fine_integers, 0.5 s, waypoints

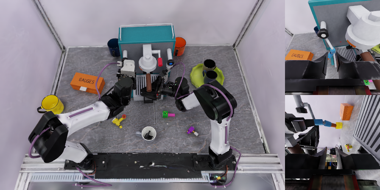R 316 30 140, 24 97 0, -1 0 -100, 32. L 368 97 209, 98 -7 -20, -8 -100 -5, 26. Camera -162 11 952, 49 3 -87, 1 -100 -2
31621,2987,13960,-15593,1974,-1875,3215,36754,9703,20851,24196,-1407,19778,2621

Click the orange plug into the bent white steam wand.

31615,3016,14003,-15628,1910,-1930,3240,36689,9038,20054,24120,464,20436,2566
